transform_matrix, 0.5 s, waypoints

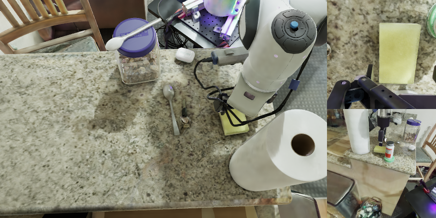R 466 361 67, 0 0 -100, -78 62 0, 86. Camera 792 382 733, -26 -25 -93, -67 74 0
matrix: -0.621 -0.784 -0.002 0.466 -0.784 0.621 0.003 0.361 -0.001 0.003 -1.000 0.067; gripper: 0.086

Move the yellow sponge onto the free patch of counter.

matrix: -0.622 -0.783 -0.001 0.468 -0.783 0.622 0.003 0.361 -0.001 0.003 -1.000 0.012
